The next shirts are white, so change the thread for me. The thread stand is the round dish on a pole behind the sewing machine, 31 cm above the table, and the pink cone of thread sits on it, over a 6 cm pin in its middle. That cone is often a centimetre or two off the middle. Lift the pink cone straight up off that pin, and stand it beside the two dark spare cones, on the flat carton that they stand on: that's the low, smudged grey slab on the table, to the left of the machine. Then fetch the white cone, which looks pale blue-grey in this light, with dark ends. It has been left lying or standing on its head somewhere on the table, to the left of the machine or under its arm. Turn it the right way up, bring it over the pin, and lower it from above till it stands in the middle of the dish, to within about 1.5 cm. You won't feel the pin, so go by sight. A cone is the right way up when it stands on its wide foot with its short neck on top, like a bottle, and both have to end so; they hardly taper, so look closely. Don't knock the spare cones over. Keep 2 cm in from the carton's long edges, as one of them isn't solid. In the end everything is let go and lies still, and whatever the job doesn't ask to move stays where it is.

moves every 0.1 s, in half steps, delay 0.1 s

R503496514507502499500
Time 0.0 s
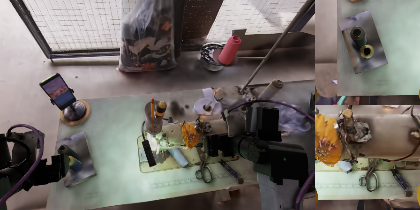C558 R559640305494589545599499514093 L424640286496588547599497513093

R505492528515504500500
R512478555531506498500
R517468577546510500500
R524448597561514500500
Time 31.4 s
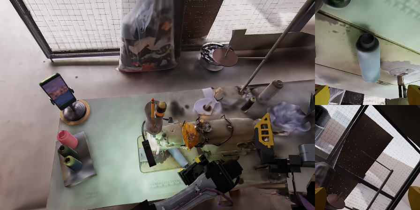C558 R561564292497467594581443483076 L541693300477586546418509443070

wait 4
L498512506498502499509
L493524512498502499509
L488544523496504498510
L489558532497504497506
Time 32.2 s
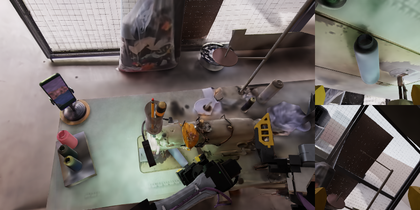C558 R561564292497467594581443483076 L540696301475586545418506443079

L496552535499504491500
L505542535501504487500
L512532527504504486500
L515528521502504486500
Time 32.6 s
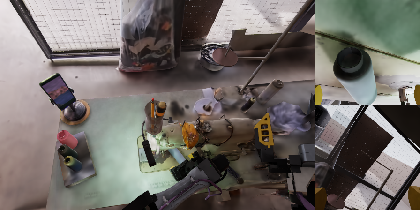C558 R561564292497467594581443483076 L535706306473586544417503444084

L513526514501504487500
L510522513500502489500
L510516507499502491500
L510510502499502491500
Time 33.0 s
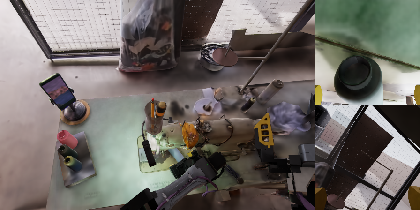C558 R561564292497467594581443483076 L536709309475586545417505445084

L510510498499502493500
L508510497499502493500
L509508495499500493500
L509508495499500493500
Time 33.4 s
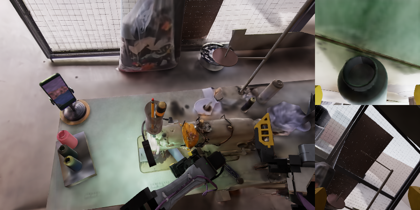C558 R561564292497467594581443483076 L536709309476586546417506445084

L508502497499500493500
L508498497499500493500
L505492498
L504488500
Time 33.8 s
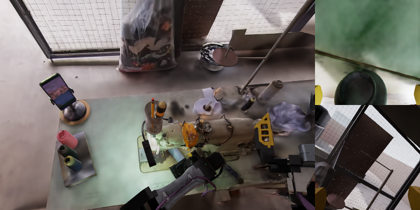C558 R561564292497467594581443483076 L536712309477587544417506445084

L504488502
L504488502
L504488502
L502488501501500498460
L502488501503500499460
L499490502503500499460
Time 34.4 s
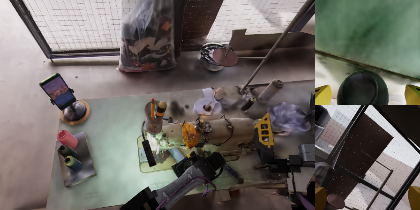C558 R561564292497467594581443483076 L537712309478587544417507445055

L499490502502500501477
L499494502502500501487
L499494502502500501489
L499494502502500501489
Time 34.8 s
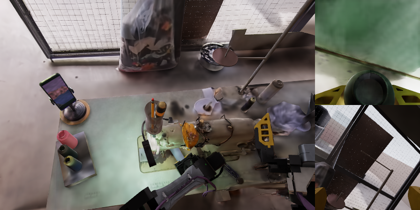C558 R561564292497467594581443483076 L537711309479587544417508445034

L499494502502500501489
L497494501
L499494502
L499496502
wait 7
L505486489
L511476474
L527466457497494492490
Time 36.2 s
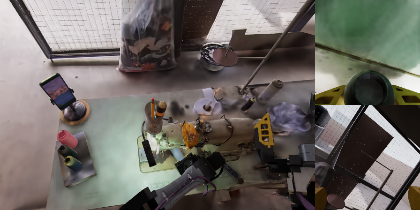C558 R561564292497467594581443483076 L537710309478587545417508445034

L544458443494486482490
L564448431487478464490
L572444422478472449490
L564426416470472442490
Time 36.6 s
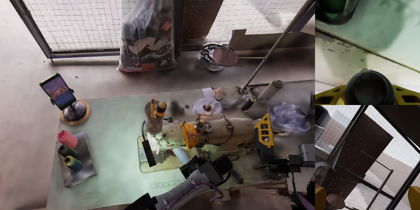C558 R561564292497467594581443483076 L541705304482588545419513442034

L559404416466472438490
L546382417463476439490
L536372415460480440490
L518370421458482441490
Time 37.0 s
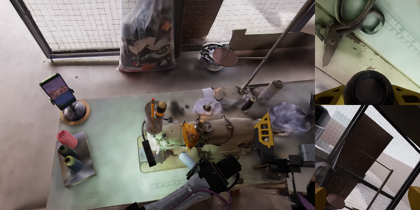C558 R561564292497467594581443483076 L548688294505594533435528430034

L505370426455484442490
L490374437455486442490
L478382449456488445490
L468390463458490445490
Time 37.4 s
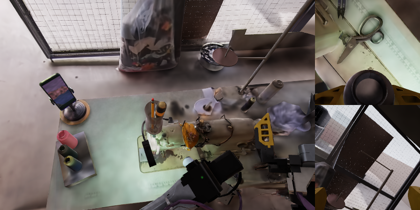C558 R561564292497467594581443483076 L547666286527593523447535423034

L470390468461492444490
L469390472463496443490
L469386476467498440490
R491510496499496502500 L467384480472500438490
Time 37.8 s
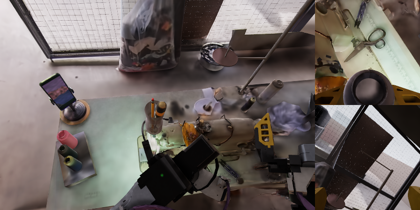C558 R561564292497467594581443483076 L538645284549585516463538415034

R481522494498492504500 L468380482475502435490
R461546486497482507500 L469376491480504433490
R450562479496478509500 L470372500486506429490
R439580470497470512500 L469378513492506432490
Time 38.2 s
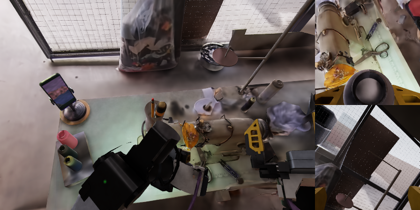C558 R557568291492468595582444488076 L525627283569571514478539410034

R436588462499466513500 L467382521496508431490
R437594458500464515500 L475396522500512439490
R438588456504462517500 L480410522501514446490
R438582461505460519500 L494432515501518457490
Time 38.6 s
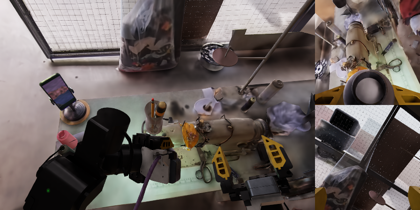C558 R543589285470474592584448512076 L512609287586548520497543410034

R439578465504460521500 L502448510502518464490
R438568472502462520500 L514464504501518472490
R441556475502464520500 L518474499500518478490
R454536481504472521500 L520478500501516483490
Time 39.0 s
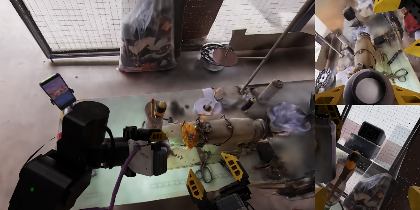C558 R530608280448476582580453537076 L510603289591538519501544410034

R463524484504478521500 L519482501502514486490
R476504485505484519500 L518484503501512487490
R485490485505488519500 L517484505501512487490
R499478491506494518500 L516486504501512487490
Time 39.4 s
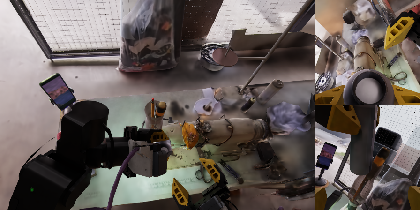C558 R523617278438477575576456548076 L510602288592536518500544410034

R505476493506496516500 L513492505500510489490
R507476494505498513500 L510500508500506496490
R503480493504498510500 L508506508
R501480492504496510500 L505506509
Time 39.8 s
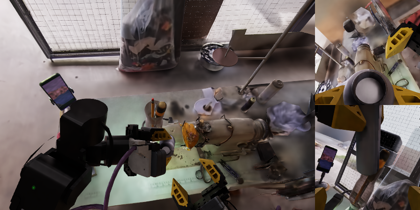C558 R522617278439474575577458549076 L512600288594531514499545411034

R503480493504496510500 L504506506
R502484494503498508500
R500490496502498505500 L499496497
R499496497 L499496497
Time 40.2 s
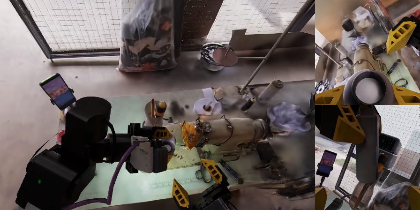C558 R523615277439471574578460549076 L512601289594532513498544410034

L499496497
L499496497
L499496497
L499496497
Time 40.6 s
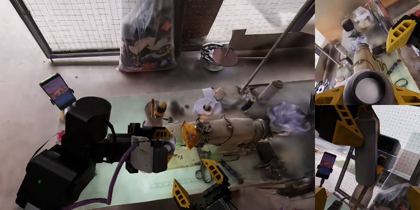C558 R523614277439470574578461548076 L512601289594531513498544410034

hold
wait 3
R493498512
R488496523502502501500
R474490541505500504500
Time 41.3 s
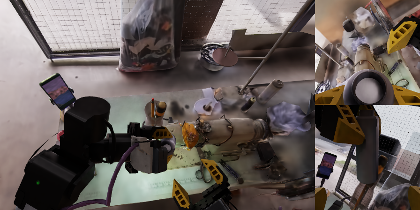C558 R523614277439470573578461549076 L512600289594531514498544410034

R461490555507498505500
R454484559507496505500
R451470549507492505500
R457458536508492506500
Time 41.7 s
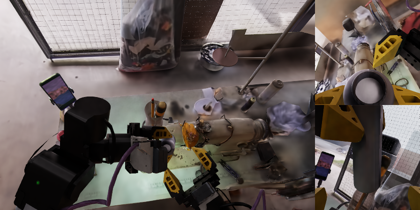C558 R517615286439470574578461549076 L512601289594532514499544410034

R464452528510494507500
R474442520511496509500
R480440516513498510500
R485444511511498509500
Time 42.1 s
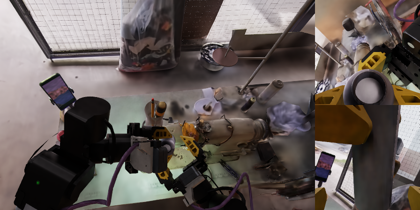C558 R511614292438471573577461550076 L512601289594532514499544410034

R487452510510498507500
R493458506508498506500
R497462501507498505500
R501466498507500505500
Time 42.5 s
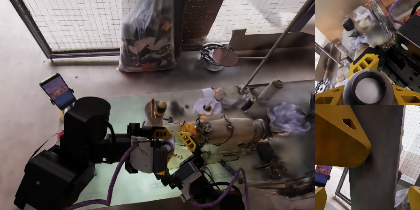C558 R509612294438469572578461550076 L512601289594532514499544410034

R501468498505500504500
R500470500505500504500
R498472499506498502500
R500478500
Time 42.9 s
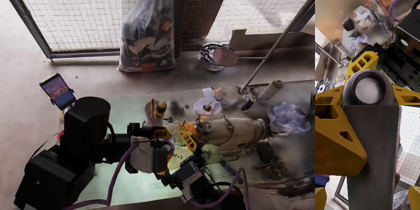C558 R509610294438467572578461549076 L512601289594532514499544410034

R499490502
hold
hold
hold
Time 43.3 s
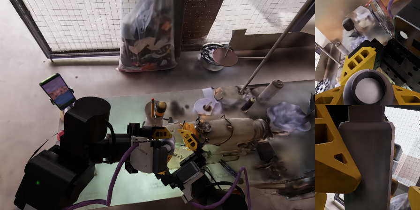C558 R508608294438466571578461549076 L512601289594532514499544410034

hold
R502498501500502500460
R502498501500502500460
R502500501500502500468
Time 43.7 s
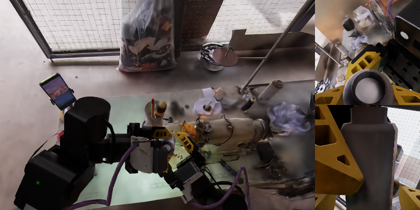C558 R508607294438466570577461550048 L512601289594532514499544410034

R500502500500502500487
R500502500500502500488
R502502501500502500488
R502502501500502500488
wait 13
L500500500499500497524
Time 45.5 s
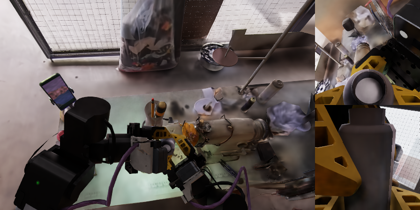C558 R508607294438466571578461550038 L512601289594532514498544410034

L500500500499500497524
L500500500498500499517
R496502498
R494502498 L501506498
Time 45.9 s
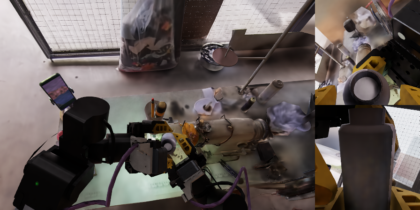C558 R509607294440466572579462548038 L512600289594531514499546411057

R495502496 L500506500
R495502496 L484500497
R495500496 L469496496
R496500498 L442486489
R497500497 L423476481
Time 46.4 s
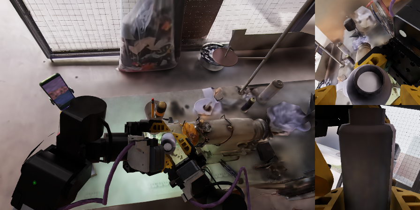C558 R509608294440466572579462548038 L509600290594531515500544410057

R512486497501500503490 L428476476
R527472498500504504490 L441492475497510501500
R558450503499514508490 L465514485490510502500
R585426505497524512490 L478524495486510503500
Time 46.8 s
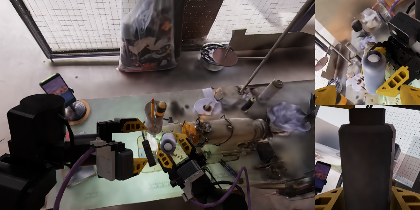C558 R510608295440467573579461547038 L497592287594529519503549413057

R603406518493532517490 L492524499486508503500
R604404531489534517490 L496518500490506502500
R595432573475538513490 L500516500490506502500
R584456605465538511490 L499514502493504501500
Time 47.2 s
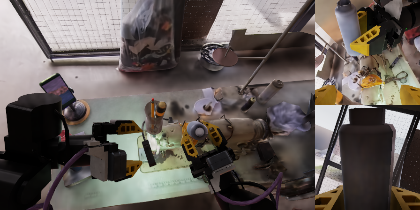C558 R527592299458461582589466530038 L496593286594530516500547412057

R569490644457534510490 L500514506493504501500
R568510659452532510490 L500516506491504501500
R572514654460530513490 L499514508491502501500
R574502644467528516490 L500510506
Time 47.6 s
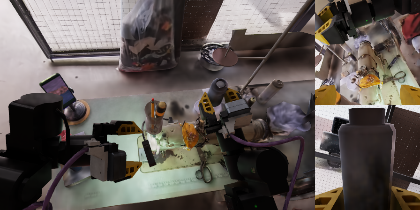C558 R538589322477477595595473516037 L496595286594531515499545411057

R576494634475526518490
R577486632481526518490 L500496496
R580496634486524518490 L499496497
R581508636486524518490 L501496498
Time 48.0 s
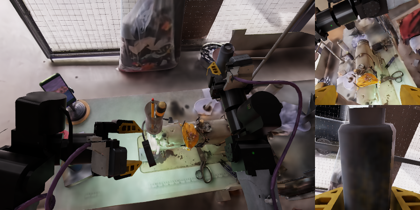C558 R548590348490490599598479508037 L496596287594531514499543410057

R585518638490524519490
R583518637492522518490
R585522633497520518490
R586524632499520519490
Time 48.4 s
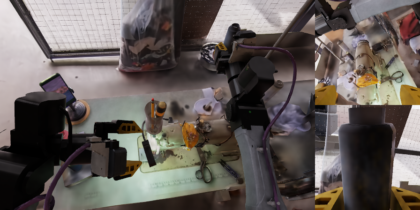C558 R560595372500495600599486500037 L496595286594531514499543410057

R581528621503518519490
R576532613505516519490
R567532589504514517490
R558526572506514516490
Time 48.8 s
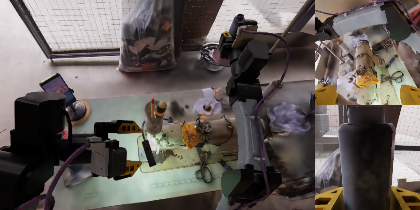C558 R570602393506495600599492494037 L496595286594531514499543410057

R548516546505512513490
R538506529506510511490
R529498514505508509490
R526492506504508506490
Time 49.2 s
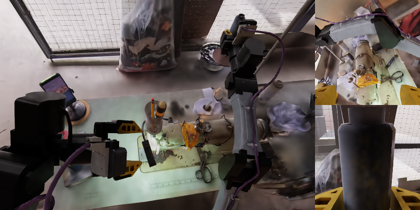C558 R574606401508495600600496491037 L496595286594531514499543410057

R523490501504508506490
R522492500502508505490
R523496503502508505490
R523496503502508505490
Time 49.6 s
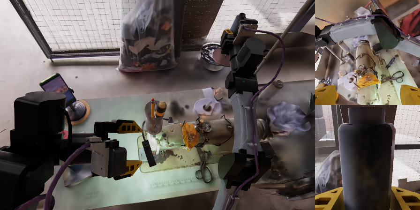C558 R575605402509494599600497491037 L496595287594531514499544410057

R521500502500508504490
R514506502498506504490
R506508502
R501506503
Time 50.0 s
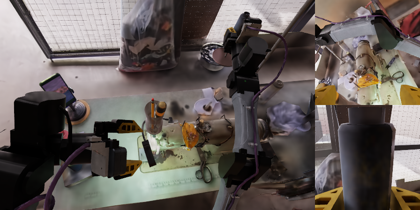C558 R578604402512492599599499488038 L496595287594531514499544410057

R497504501
hold
hold
hold
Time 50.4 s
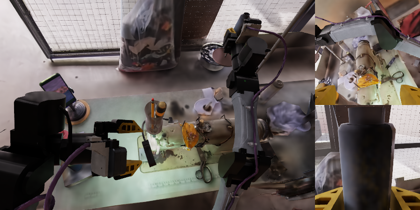C558 R578605402513493599599499487038 L496595287594531514499544410057

hold
R498510499
R498520499
R496546498
R497550492
R495528481510498498490
R495484472521498496490
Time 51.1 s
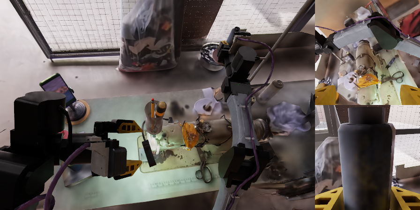C558 R578624405513503599599499487038 L496595287594531514499544410057

R493478471519498497490
R494490478514498497490
R495496481510498498490
R494504482
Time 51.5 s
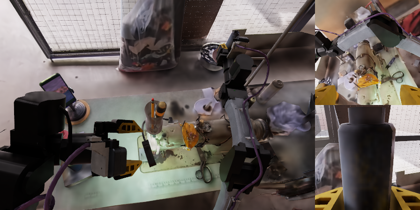C558 R578625404513495599599499487038 L496595287594531514499544410057

R495504485
R495504487
R497504488
R497506488
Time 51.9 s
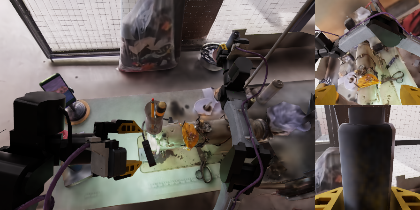C558 R578624403513491599599499487038 L496595286594531514499544410057

R497506488
R496504490
R496504494
R497504497
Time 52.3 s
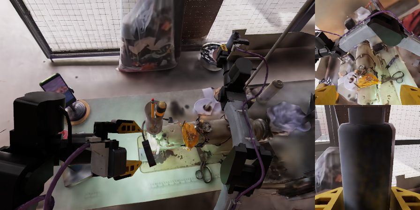C558 R578624402513491599599499487038 L496595286594531514499544410057

R499504497
R498504499
R498504499
R500504500
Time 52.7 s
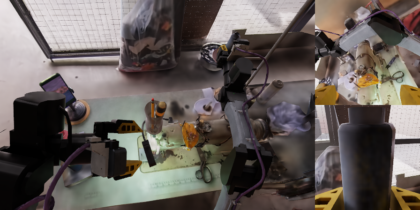C558 R578625402513493599599499487038 L495595287594531514499544410057

hold
hold
R499502502498500499536
R499504502498500499536
